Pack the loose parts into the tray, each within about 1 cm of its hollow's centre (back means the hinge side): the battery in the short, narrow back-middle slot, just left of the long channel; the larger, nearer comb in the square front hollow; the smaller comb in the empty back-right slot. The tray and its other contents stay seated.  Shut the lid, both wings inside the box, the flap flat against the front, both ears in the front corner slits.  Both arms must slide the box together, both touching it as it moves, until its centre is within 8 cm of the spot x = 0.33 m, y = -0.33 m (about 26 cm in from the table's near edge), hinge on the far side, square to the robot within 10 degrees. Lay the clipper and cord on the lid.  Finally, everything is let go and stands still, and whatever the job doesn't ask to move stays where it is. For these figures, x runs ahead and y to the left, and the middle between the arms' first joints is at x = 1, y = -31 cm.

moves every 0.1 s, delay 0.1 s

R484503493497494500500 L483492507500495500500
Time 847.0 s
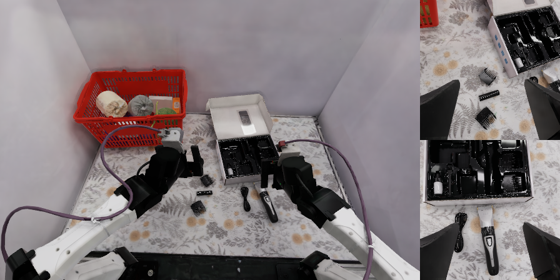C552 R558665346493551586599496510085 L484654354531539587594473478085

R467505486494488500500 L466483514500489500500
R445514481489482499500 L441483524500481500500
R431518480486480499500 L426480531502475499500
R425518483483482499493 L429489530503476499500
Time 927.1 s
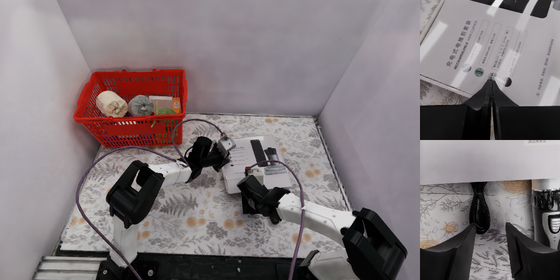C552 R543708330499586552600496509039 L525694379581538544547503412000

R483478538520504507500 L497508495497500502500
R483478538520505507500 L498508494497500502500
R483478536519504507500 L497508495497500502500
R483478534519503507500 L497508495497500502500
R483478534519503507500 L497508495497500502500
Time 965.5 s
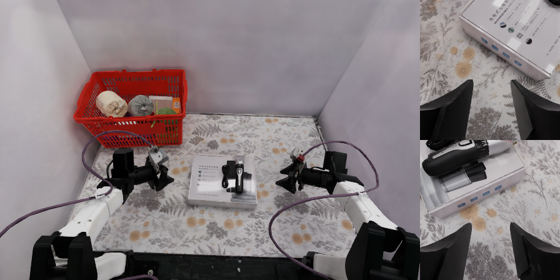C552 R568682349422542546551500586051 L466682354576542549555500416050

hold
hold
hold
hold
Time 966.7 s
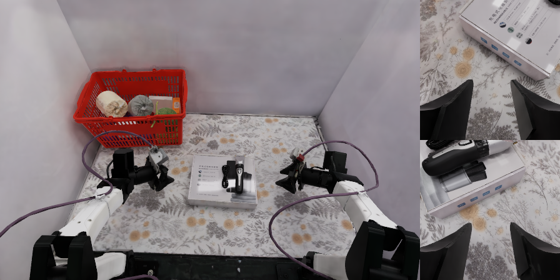C552 R568682349422542546551500586051 L466682354576542549554499416050

done
